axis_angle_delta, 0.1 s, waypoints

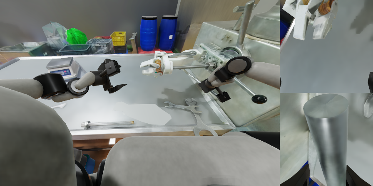R 479 -365 190, 52 -42 -74, -17 80 -57, 36. L 419 145 318, 63 -69 -34, -70 -31 -64, 89. Base. Camera 64 59 566, 70 0 -72, -1 -100 0

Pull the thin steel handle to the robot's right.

right position: 0.7 -1.3 0.0; rotation: -0.62 -0.26 0.74 1.3; gripper: 3.6
left position: 0.0 0.0 0.0; rotation: -0.33 -0.57 -0.75 0.4; gripper: 9.0
base: 0.0 0.0 0.0
